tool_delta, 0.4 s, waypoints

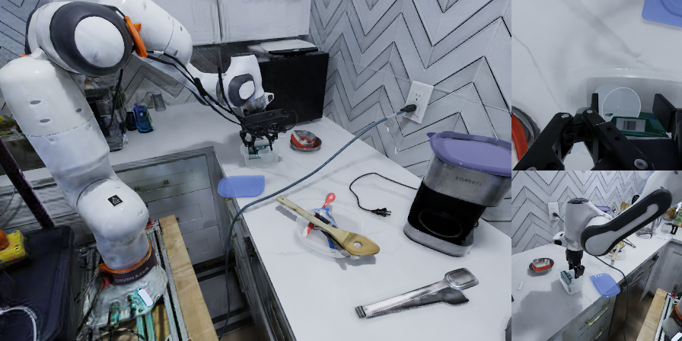R 10 476 832, 17 99 3, -98 17 -14, 61. Camera 544, -2 56 83, 100 4 0

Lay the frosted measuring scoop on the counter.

R497496522500500500496
